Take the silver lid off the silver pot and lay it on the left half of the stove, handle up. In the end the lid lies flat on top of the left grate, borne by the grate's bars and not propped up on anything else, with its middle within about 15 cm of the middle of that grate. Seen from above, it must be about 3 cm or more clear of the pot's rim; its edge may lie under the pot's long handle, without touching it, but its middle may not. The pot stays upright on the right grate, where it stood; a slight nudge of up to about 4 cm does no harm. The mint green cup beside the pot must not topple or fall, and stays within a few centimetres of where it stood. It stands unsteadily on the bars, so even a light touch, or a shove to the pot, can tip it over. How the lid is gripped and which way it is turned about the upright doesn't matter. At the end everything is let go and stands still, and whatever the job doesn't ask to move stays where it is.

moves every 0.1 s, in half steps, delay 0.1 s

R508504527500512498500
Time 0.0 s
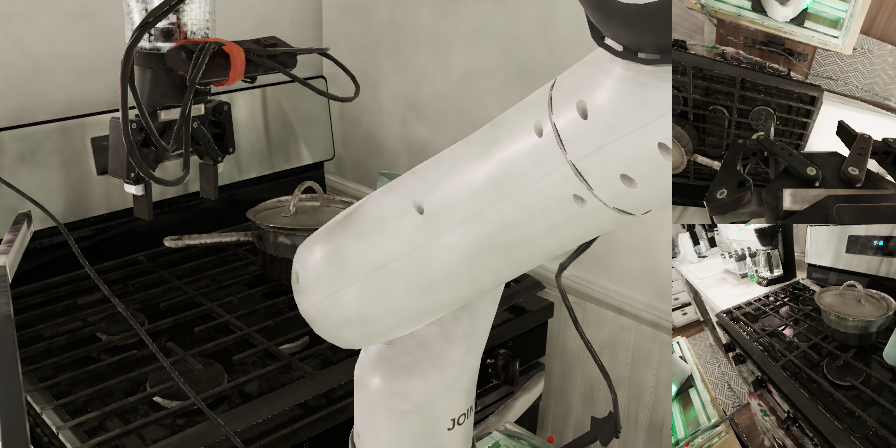C521 R457572450497600495440494421088e551498376

R516506553500524498500
R524510578498536496500
R527510594498540494500
R525510600498542494500
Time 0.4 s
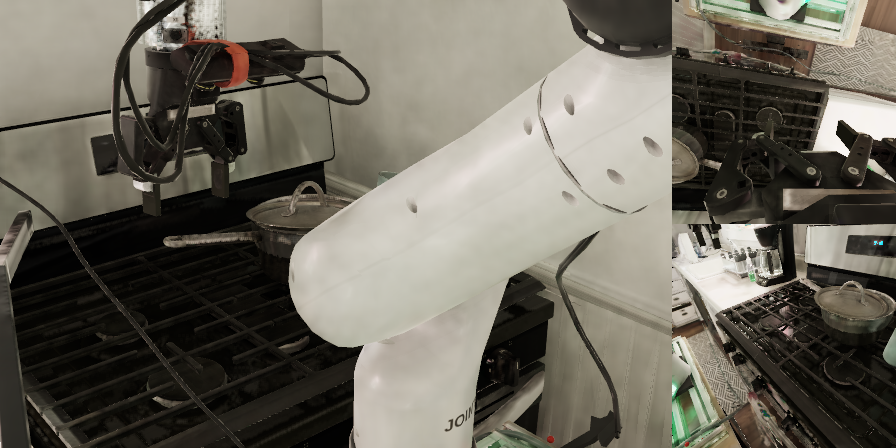C521 R460574457496600494430494429088e547496377

R522506603497544492500
R521506601497544492500
R521506601497544492500
R522506603497544492500
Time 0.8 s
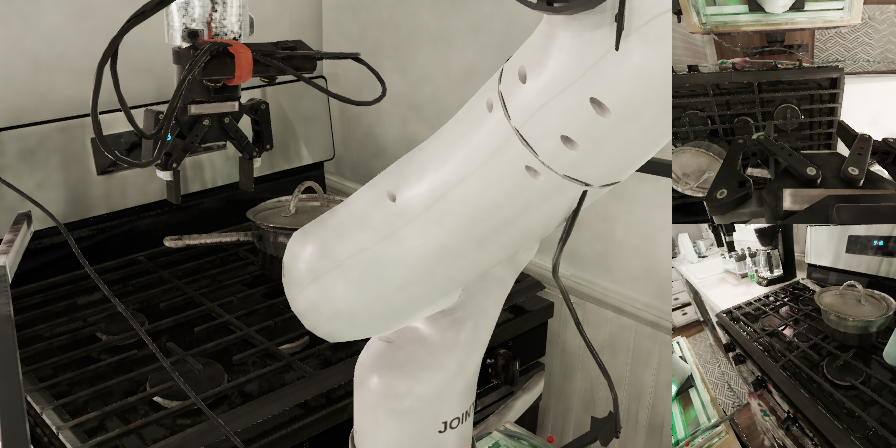C521 R464576470497600494416494446088e539492380

R524506603497544492500
R524506603497542492500
R524506603497542492500
R524506605497542492500
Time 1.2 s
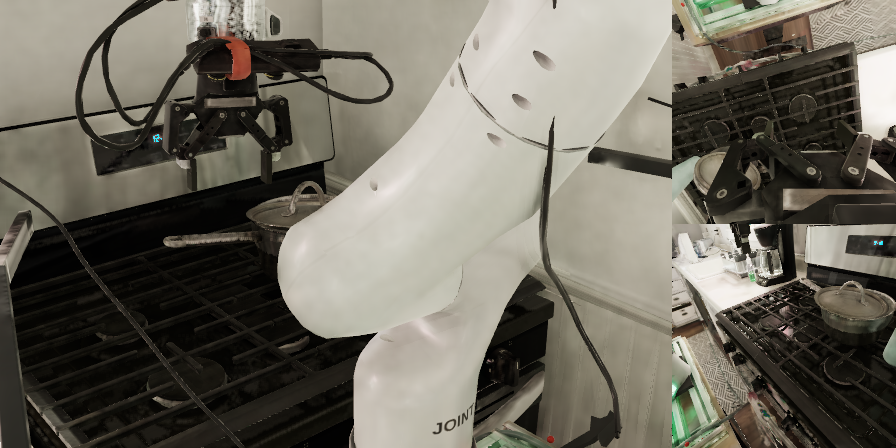C521 R468577484498600493406495465088e531487388

R524506605497544492500
R524508605497544492500
R524508605497544492500
R526508606497544492500
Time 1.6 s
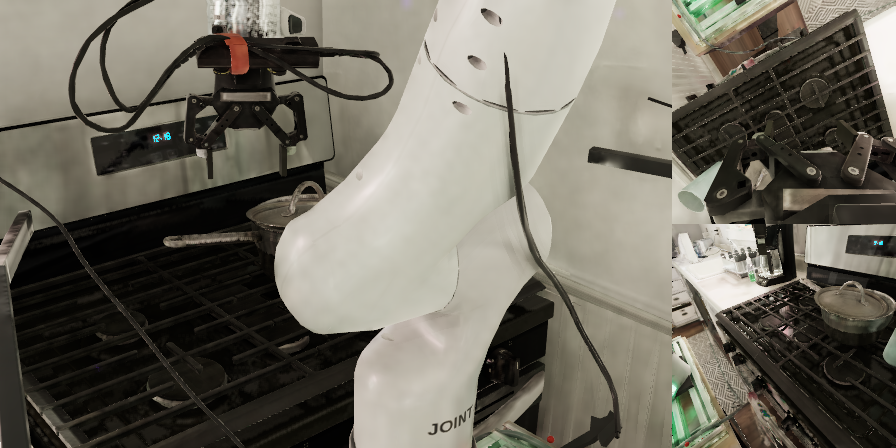C521 R472579497498600492401497486088e524484397

R526508606497542490500
R526510606497542490500
R526512606497542490500
R526514606497544492500
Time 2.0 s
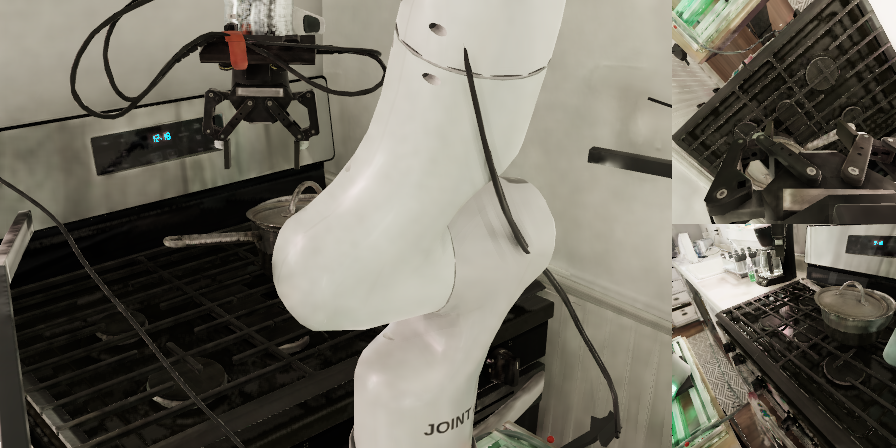C521 R476581510499600491400500507088e518483408

R526514606497544492500
R526516606497544492500
R526516604497544492500
R524520605497544492500
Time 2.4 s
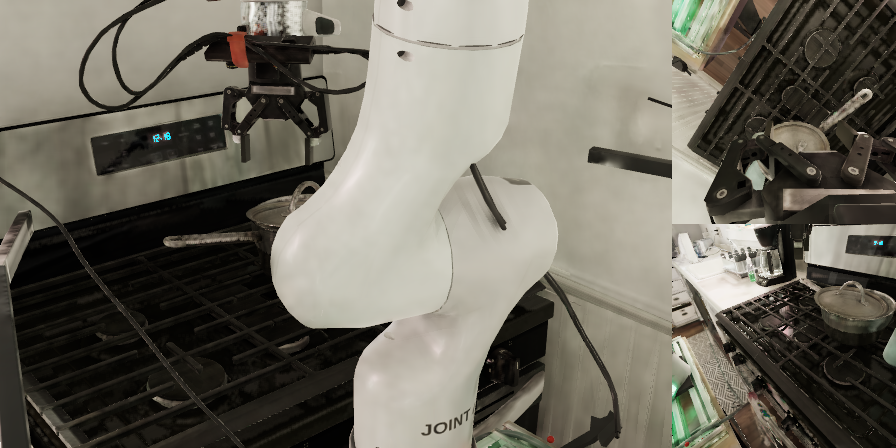C521 R480583524500599490404502529088e514484420

R524522603498544494500
R524524603498544494500
R521528601498544494500
R512520575498532496500
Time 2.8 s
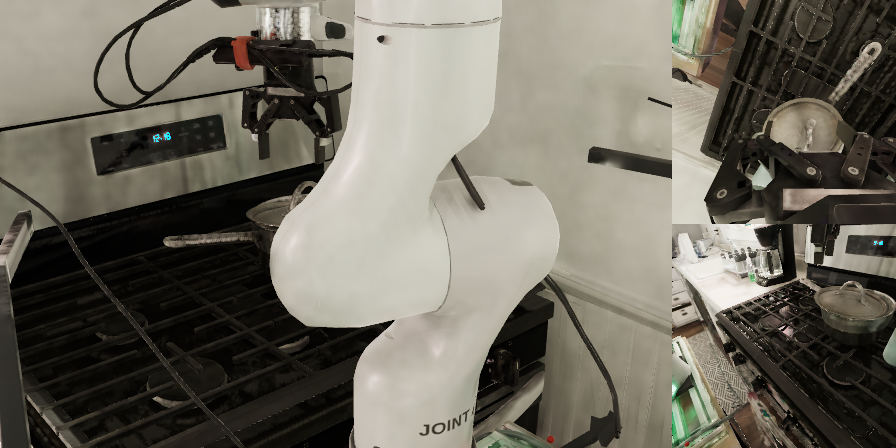C521 R485588538501599489413506550088e510486432

R507522568498530498500
R504520560498528500500
R506520558498528500500
R505514546498522500500
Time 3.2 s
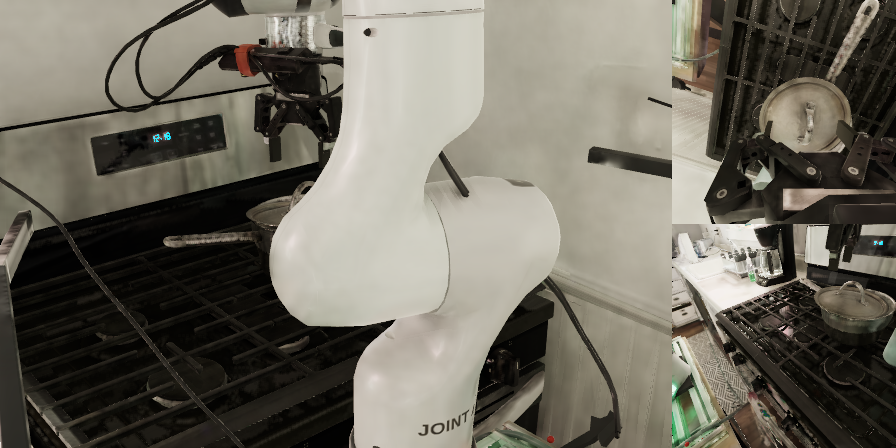C521 R486591546501599488420508560088e508489440

R503516540498520500500
R500516534498518500500
R500514530498516500500
R500514526498514500500
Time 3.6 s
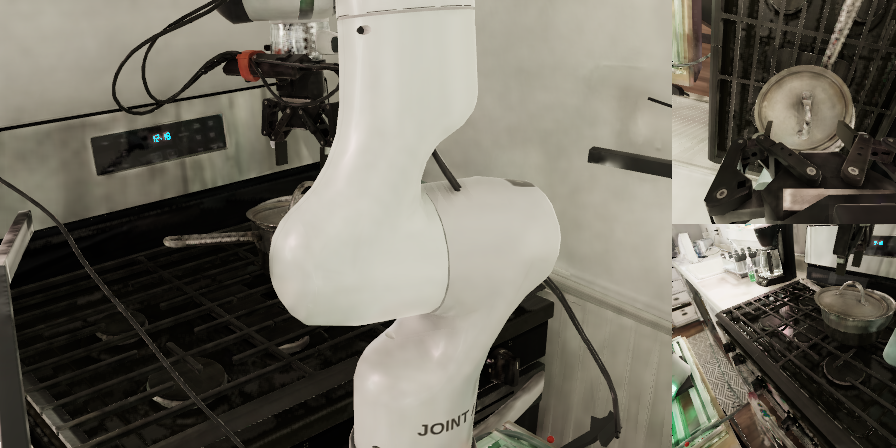C521 R487594549501599488424509565088e507491444

R502512526498514502500
R502512524500514502500
R502512524500514502500
R502510524500514500500
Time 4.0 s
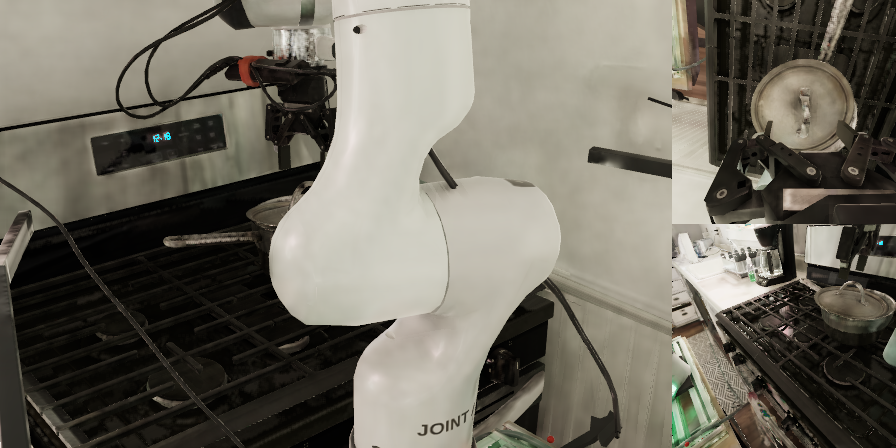C521 R488596551501599487428510568088e506492446

R499506520500510502500
R497502516500508502500
R497500514500506502500
R497498512
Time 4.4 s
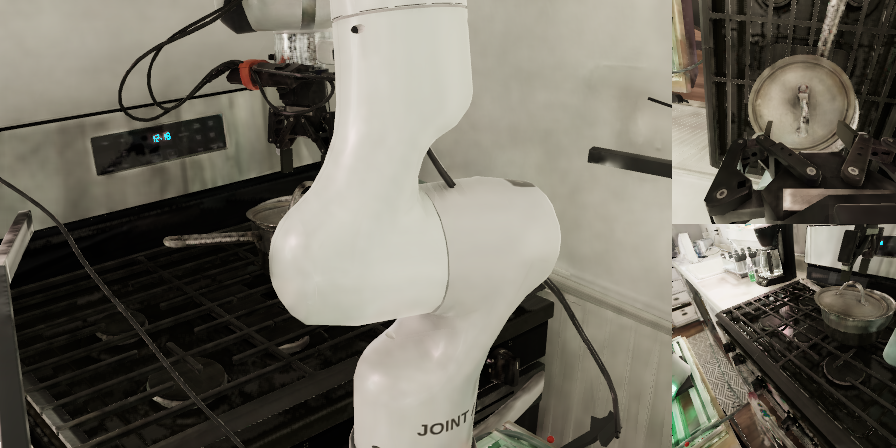C521 R488598552501599487429510570088e506493448

R497496512
R497496510
R499498508
R498500506
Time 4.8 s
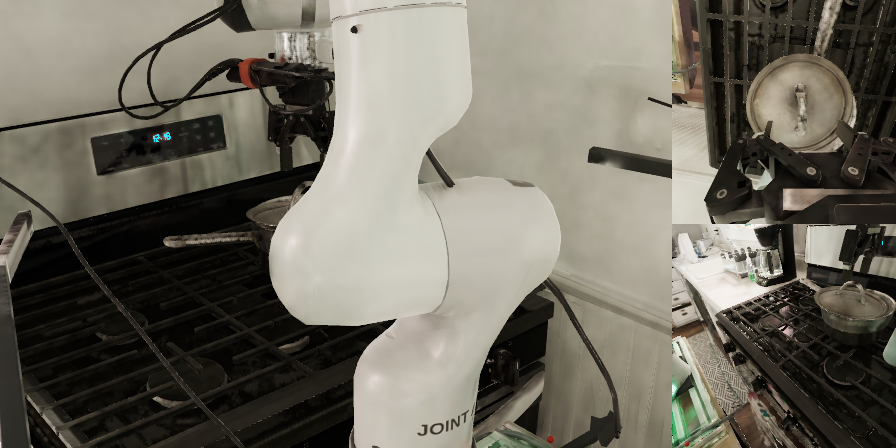C521 R488597553500599488430509571088e506493448

hold
hold
hold
R502498496
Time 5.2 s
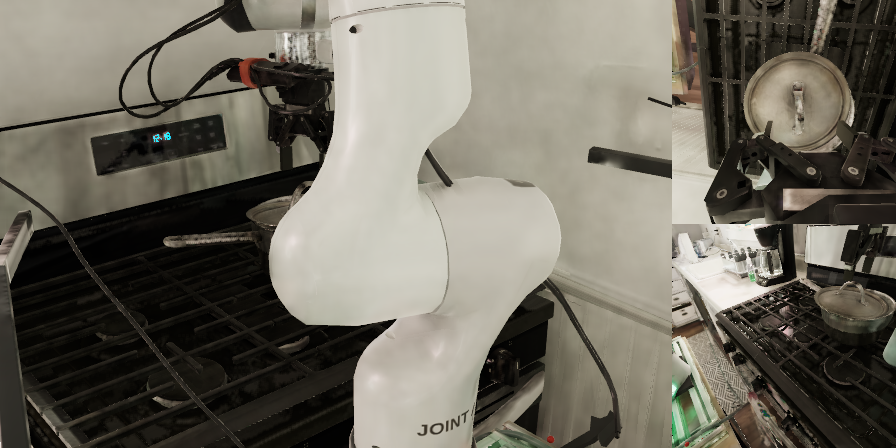C521 R488597554500599488431509572088e505494449

R502498496
R502498496
R502498496
R500498496
R500498496
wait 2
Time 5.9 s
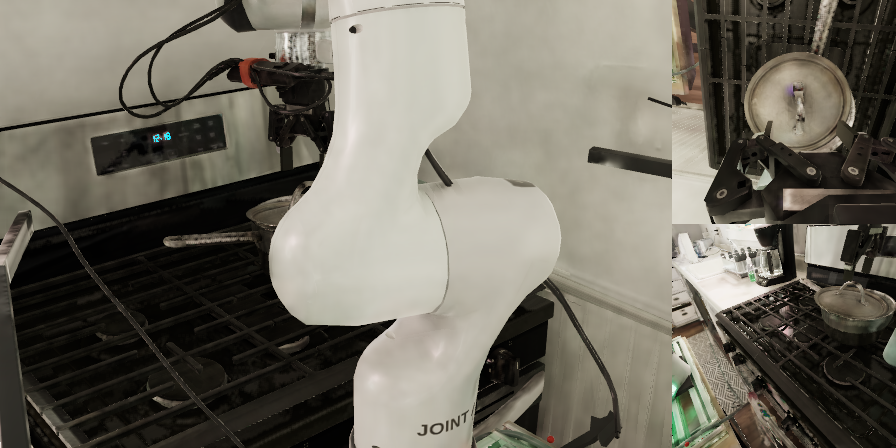C521 R488597554500599487431509572088e505494449

R502514494500496500480
R501532492500492500480
R501538490500492500464
R499540492502492500475
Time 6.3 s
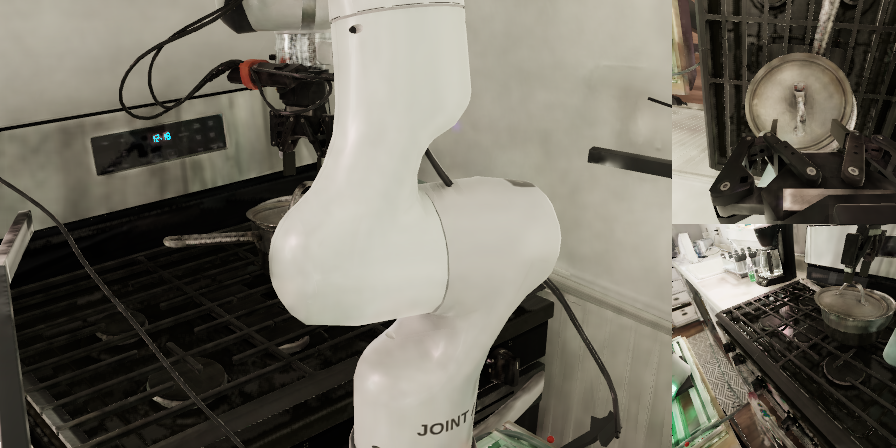C521 R488599552500599486430511571066e505494449

R498530498504494500460
R498520500504494502460
R496512502504494502460
R496510504504494502460
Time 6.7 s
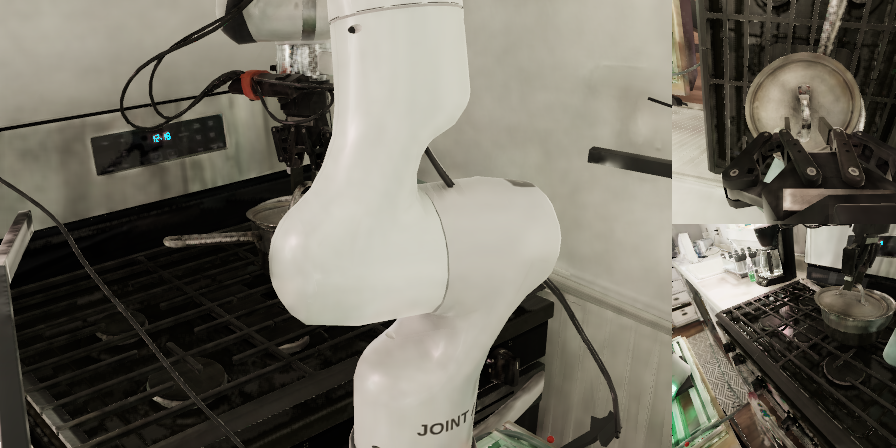C521 R488602552501599485430511571034e505494450

R496510504504494502467
R496510504504494502477
R496510502504496502487
R496510500504498500488
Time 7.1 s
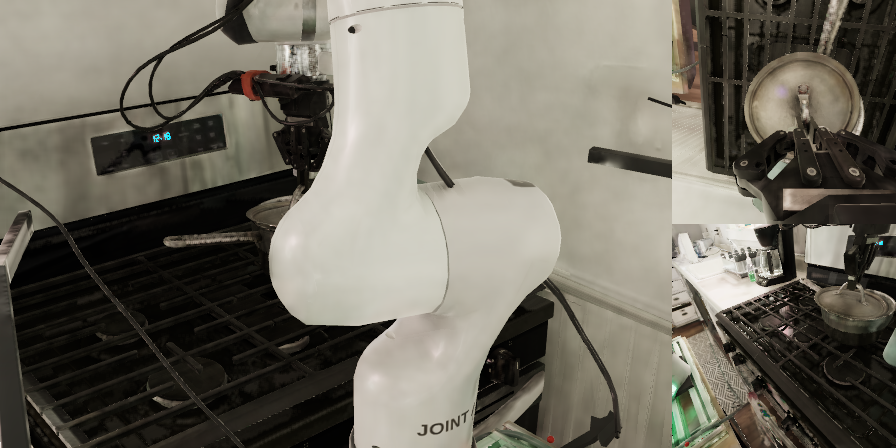C521 R488602552500599486429510569014e505494450

R498510500504498500488
R498510500
R498510500
R498510500
R498510500
R498488494
R499468488
R495440480
R490412473
R477404454
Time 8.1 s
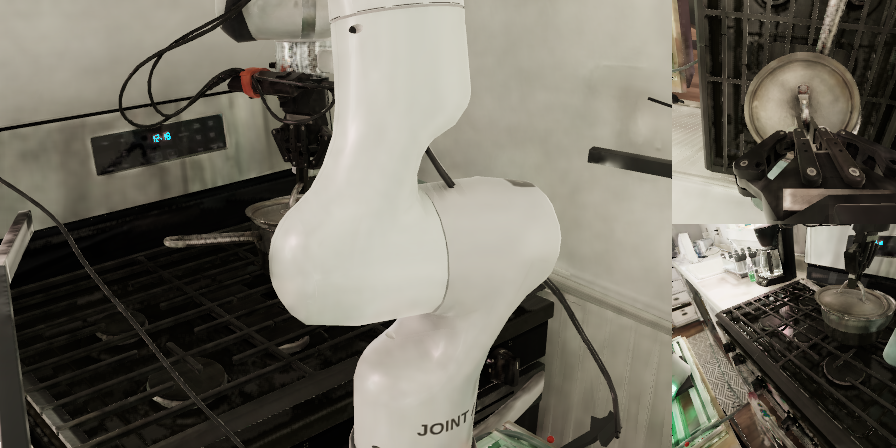C521 R487599552500599487428509569014e506493447

R465406438
R474432446
R487458459
R502476472498504494490
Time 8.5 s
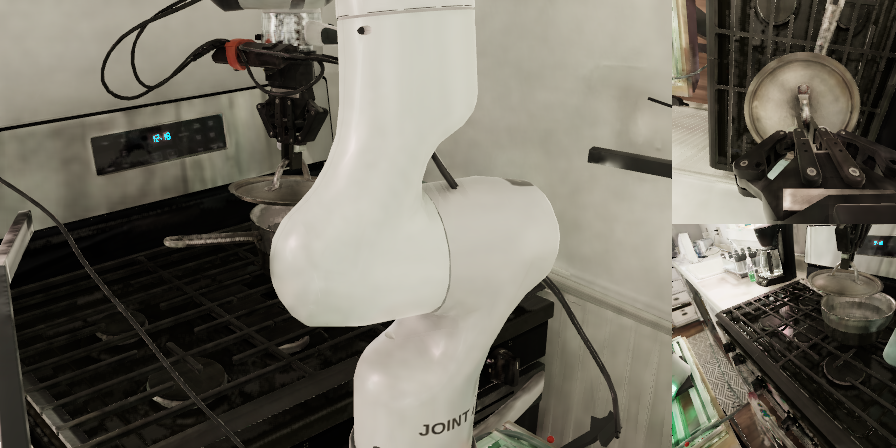C521 R481589547498599488427507568014e506490442

R512486479498504494490
R513486483498504494490
R513484485498504494490
R509482489
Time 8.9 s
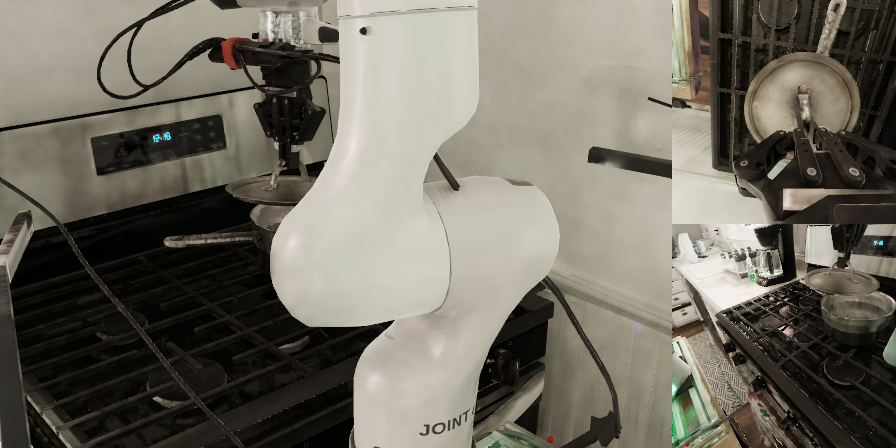C521 R482589546499599487428508569014e507489441

R505484492
R502490496
R500496498
hold
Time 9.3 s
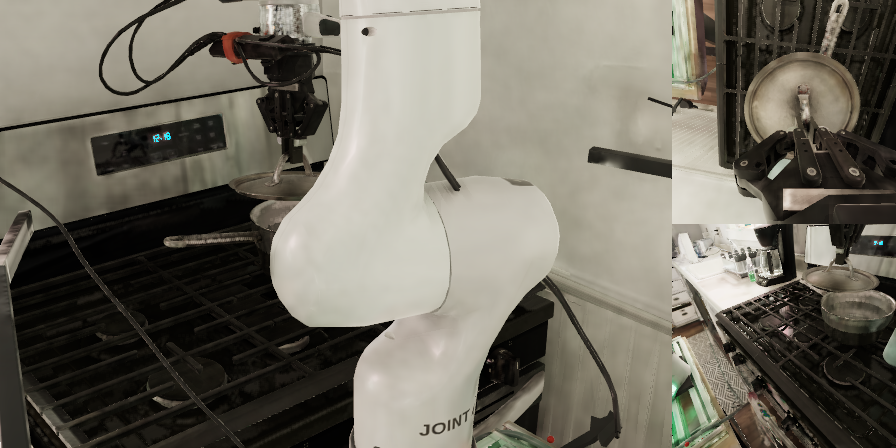C521 R483586545500599487429509569014e507489440

R498504500
R498504500
R500504502
R500502502
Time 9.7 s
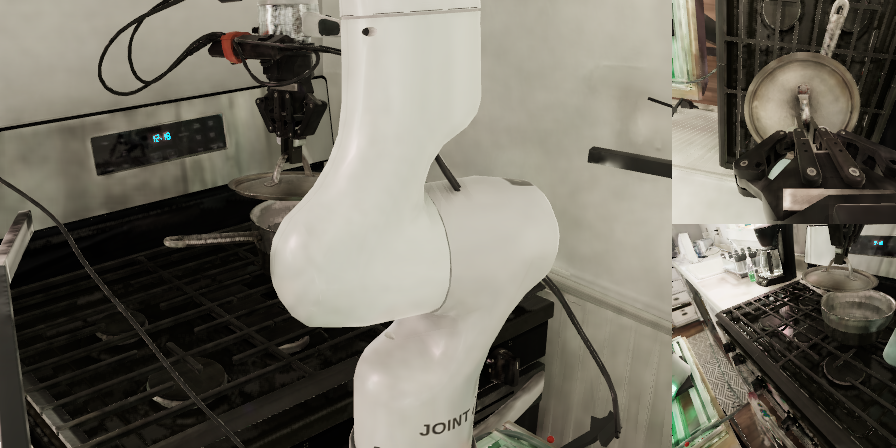C521 R483587544500599487429510569014e507489439

R500502504
R500502504
R500502504
R500502504
R500502504
R500502504
R500502504
R498502504
R498502504
R498502504
R479502484502498500490
R459500463504500500490
R442500444506500500490
R435496431508500499490
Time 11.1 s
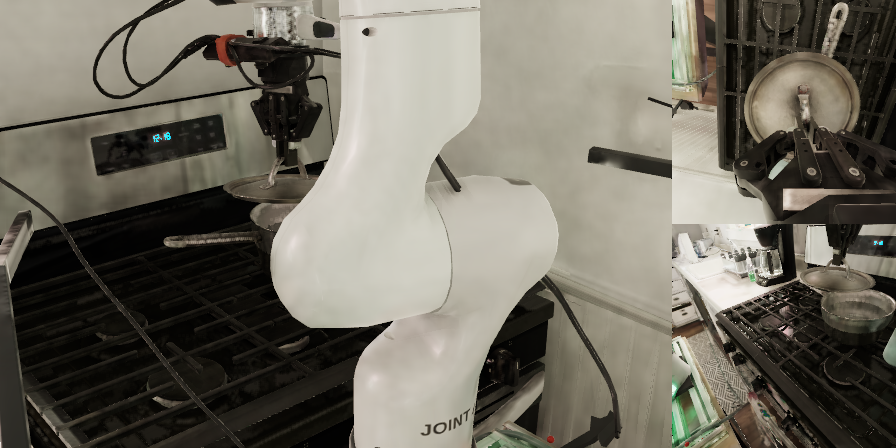C521 R478588542501599487428510569014e507488438

R436492422510500501490
R440490418510502501490
R444490418510502501490
R444490418510502501490
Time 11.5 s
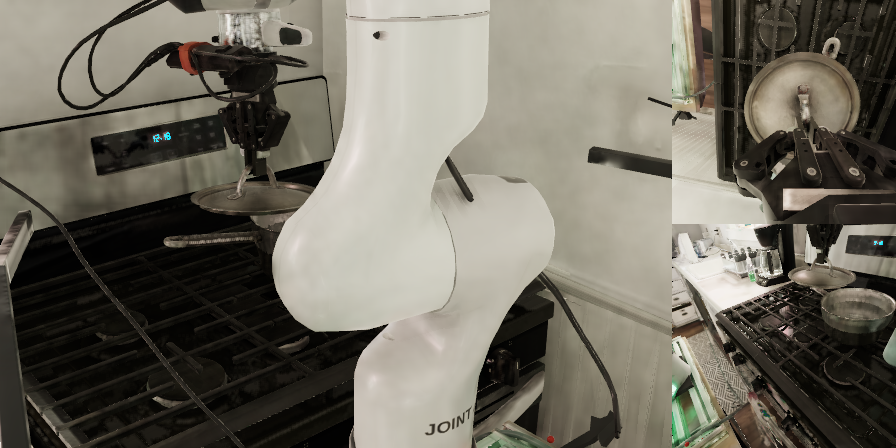C521 R467588532501599489428508569014e507486432

R444492420510502501490
R444492420510502501490
R444494422510502501490
R444494422510502501490
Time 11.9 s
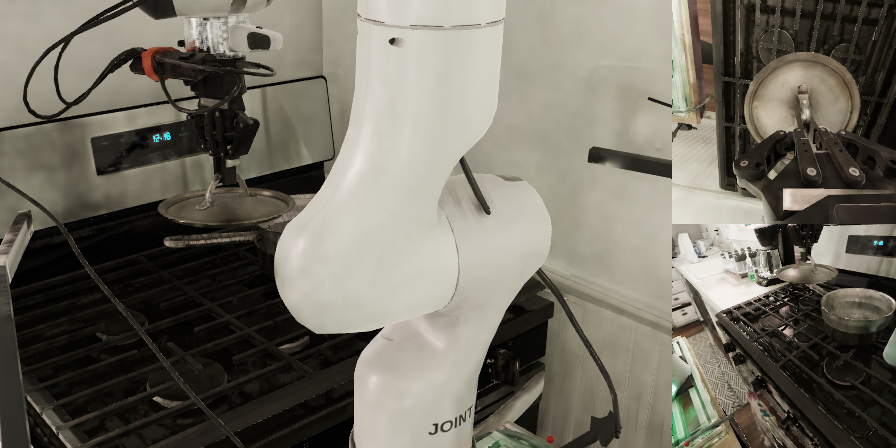C521 R456588520501600492428506569014e509484424

R444494424510502501490
R444492424510502499490
R444492426510502499490
R444492426510500501490
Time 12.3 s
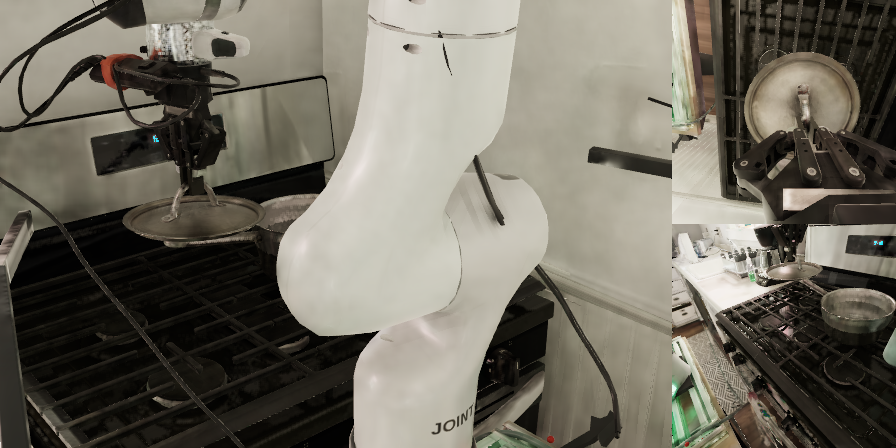C521 R447588511502600495428505570014e509484419

R445496428510500501490
R447498428510502501490
R447504430510502501490
R447510430508502501490
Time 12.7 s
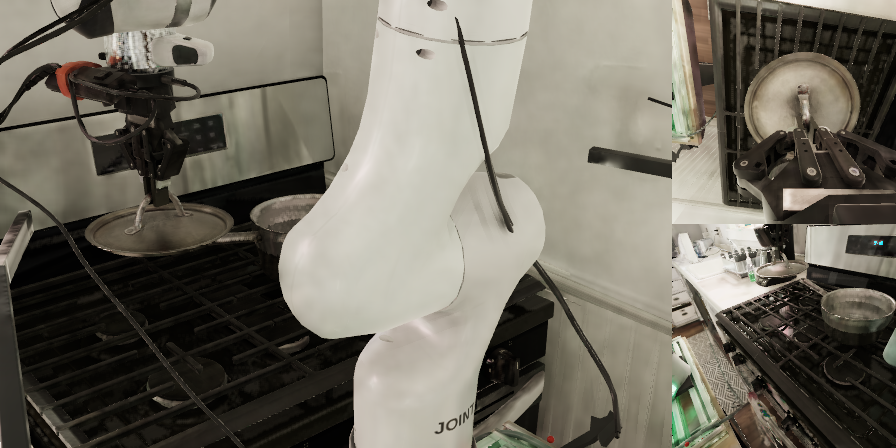C521 R437588501502600498428503569014e510483415

R451522433506502502490
R453534437506502502490
R460550447
R464562452
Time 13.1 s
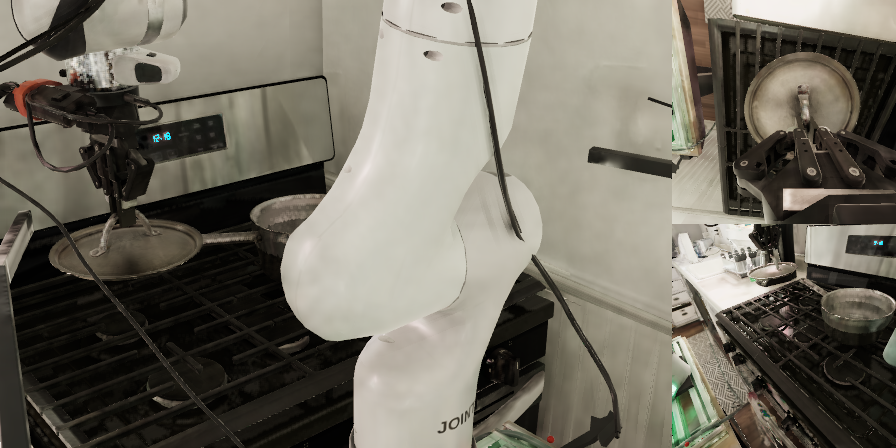C521 R429592492502600500428501569014e509483414

R471576466
R476586474
R483592485
R489594491
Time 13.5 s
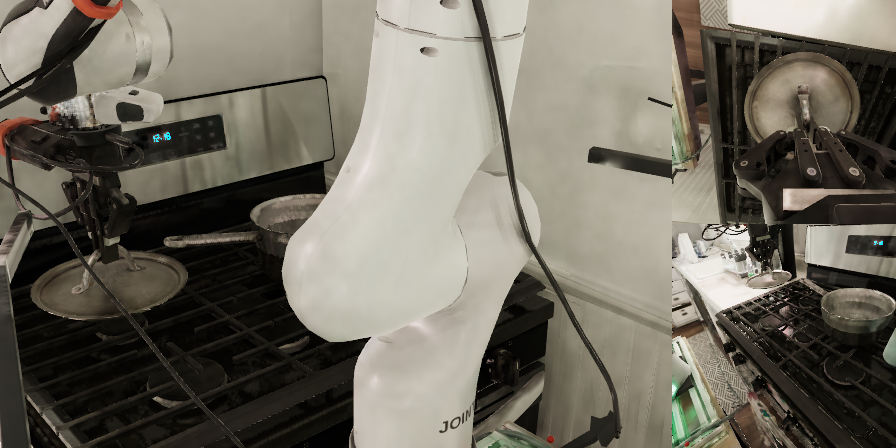C521 R425604487501600501428501569014e505484417

R494590496
R496580498
R496566498
R496554498
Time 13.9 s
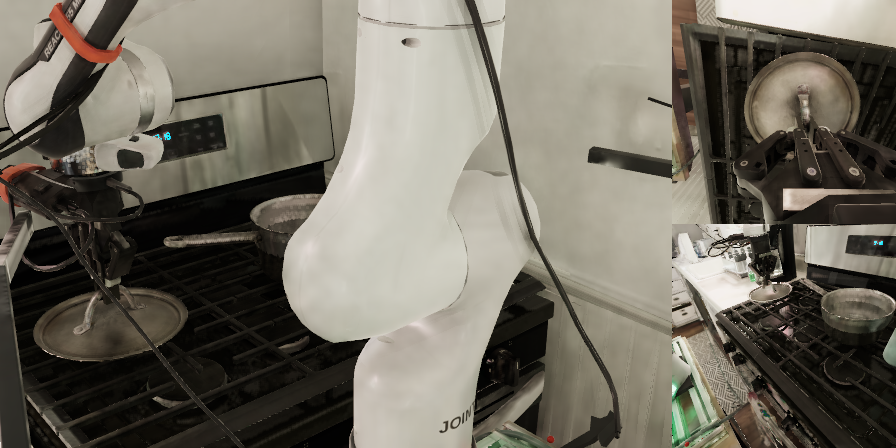C521 R425617486502600500428501569014e500485422

R496542498
R498534498
R498526498
R498522498
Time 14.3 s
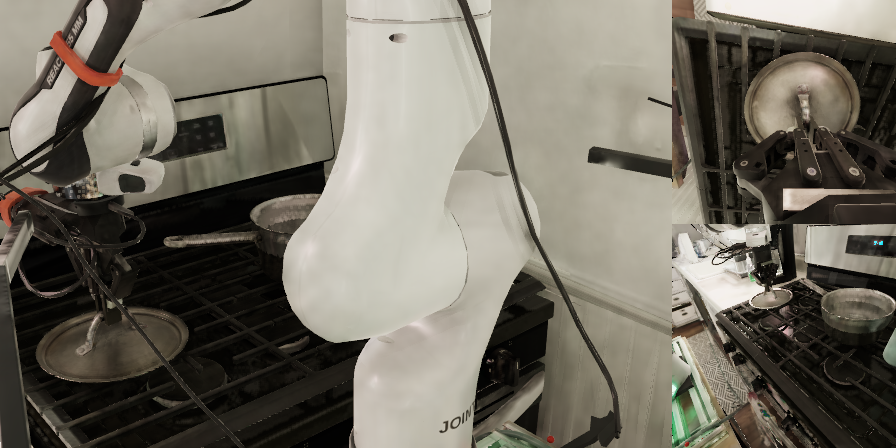C521 R425623486502600500428501569014e497486426

R498520498
R500520498
R500522498
R500516498
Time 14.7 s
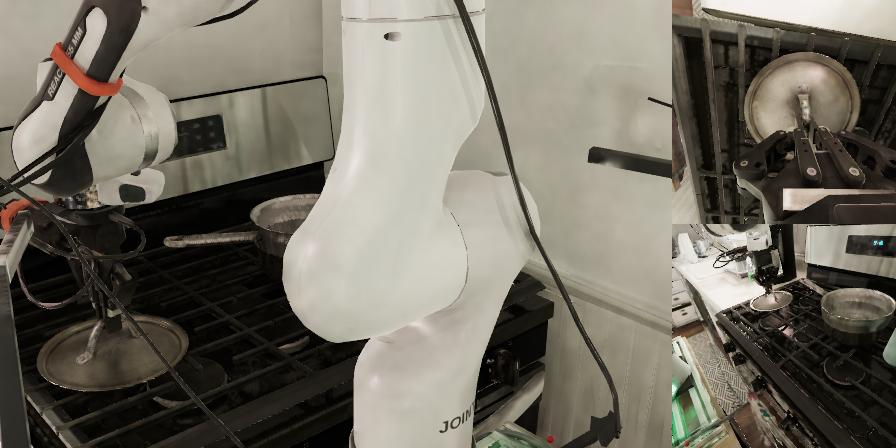C521 R425626486502600500428501569014e496487427

R500510498
R502508498
R502508498
R502508498
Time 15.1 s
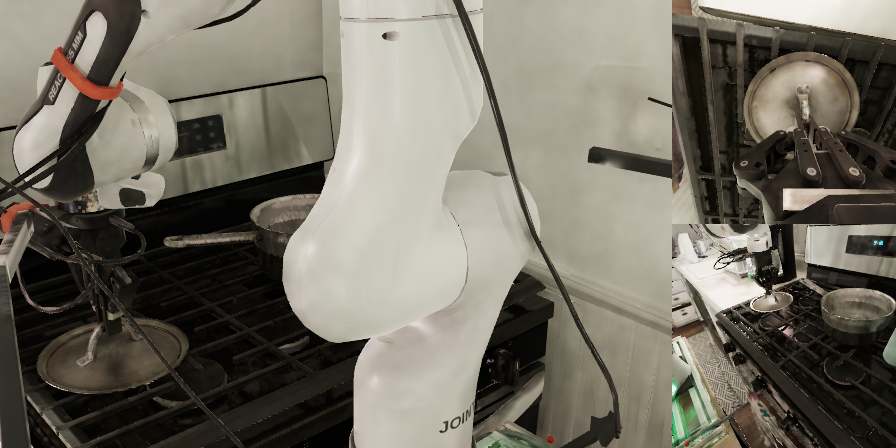C521 R424626487501600501428500570014e496487428

R502508496
R502508496
R502508496
R502508496
R502508496500500500528
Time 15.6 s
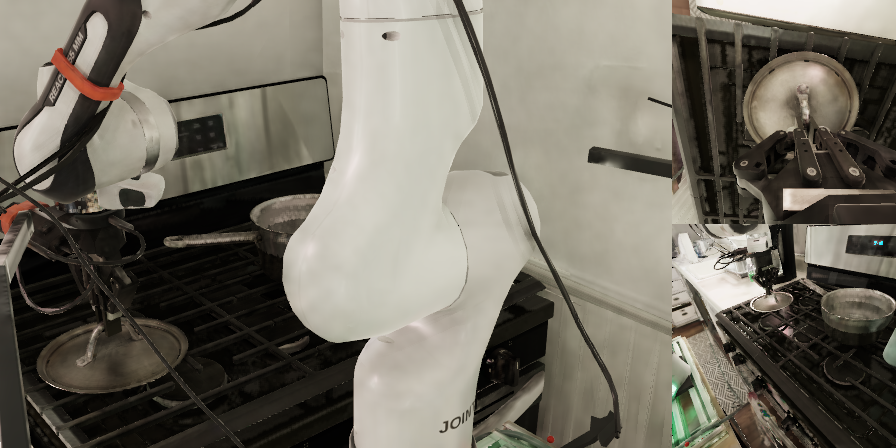C521 R424626487501600501428500570014e496487428

R502508496500500500528
R502508496500500500527
R504506496498500500518
R502500498498500500508
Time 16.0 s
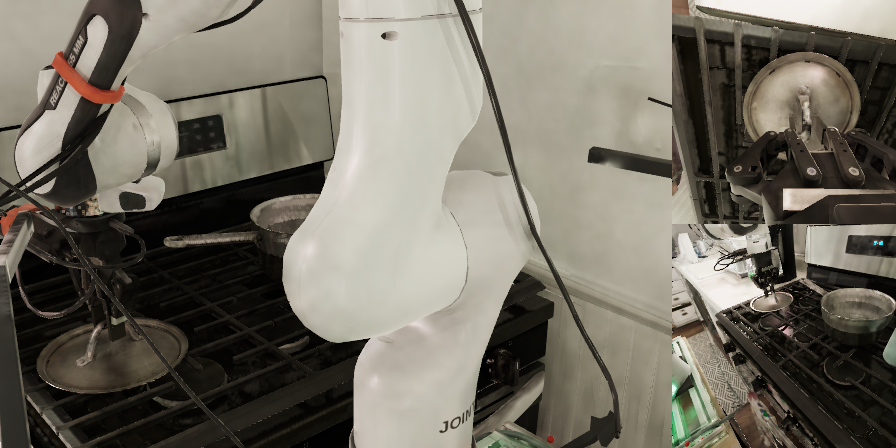C521 R424627486501600501428500570041e496487428

hold
R502496502
R502496502
hold
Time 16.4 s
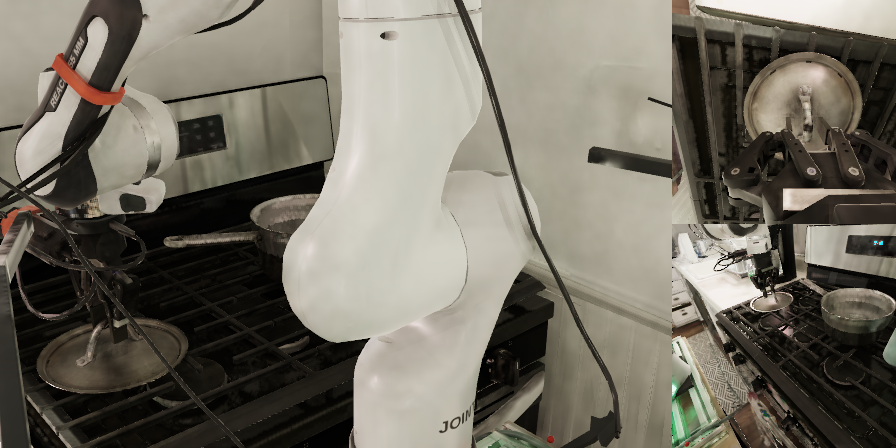C521 R425627486501600501429500570041e495488428

hold
hold
R498496498
R498472498500500500525
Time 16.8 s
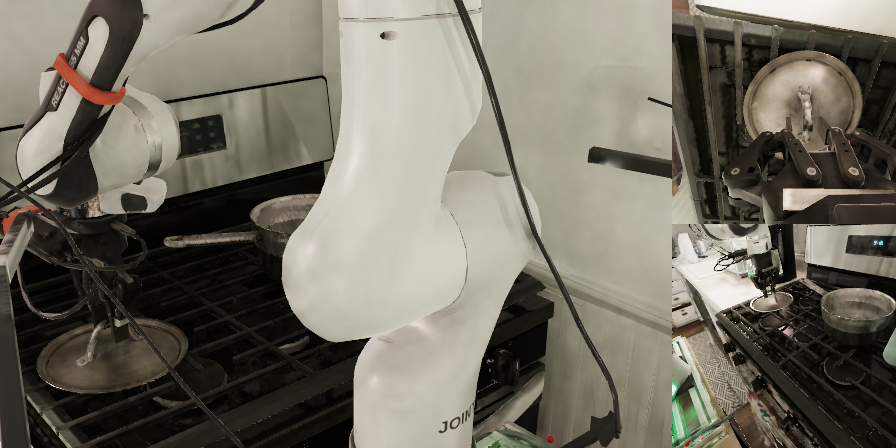C521 R425627486501600501429500570041e496487428

R500446498500500500525
R502404498500500498540
R504370496500500498535
R506362496500498498525
